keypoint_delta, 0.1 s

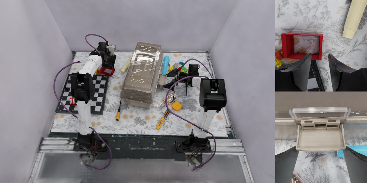R 171 861 603, -95 20 25, 26 2 97, 89. L -218 864 737, 16 82 55, 96 1 -29, 36. Camera 947, -2 86 52, 100 2 0

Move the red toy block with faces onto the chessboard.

R499500501504505513499499491 L499526503499503496509503496
